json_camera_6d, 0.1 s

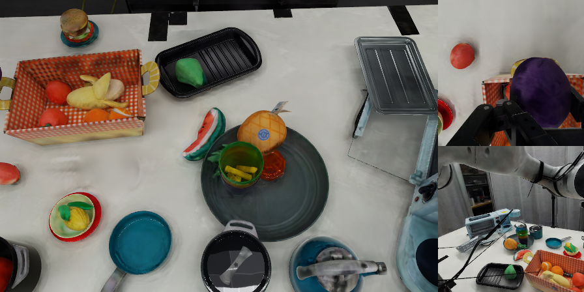R -429 -137 548, -2 43 90, -6 -90 43, 57. Camera 617, -1 -45 -89
{"arm": {"position": [-0.429, -0.137, 0.548], "rotation": [-0.998, 0.047, -0.040, -0.060, -0.901, 0.429], "gripper": 0.057}}

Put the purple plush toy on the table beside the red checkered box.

{"arm": {"position": [-0.435, -0.135, 0.549], "rotation": [-0.996, 0.087, -0.036, -0.094, -0.891, 0.443], "gripper": 0.017}}
